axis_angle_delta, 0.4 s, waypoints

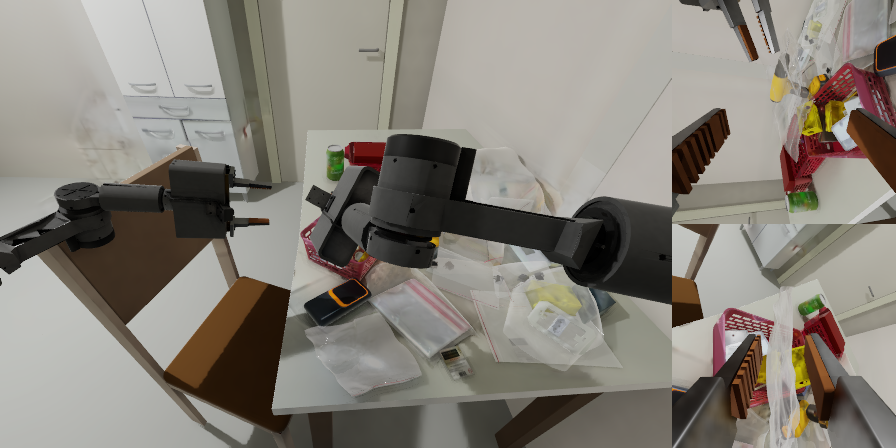R 577 12 265, 86 23 -45, 51 -46 73, 24. L 591 142 251, 20 -96 -19, -19 15 -97, 68. Base. Camera 144 1 575, 77 1 -64, 1 -100 0

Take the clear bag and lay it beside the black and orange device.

right position: -4.5 0.4 -1.2; rotation: -0.54 -0.72 0.44 18.3; gripper: 1.2
left position: 0.0 0.0 0.0; rotation: -0.81 -0.43 -0.41 0.1
base: 0.0 0.0 0.0
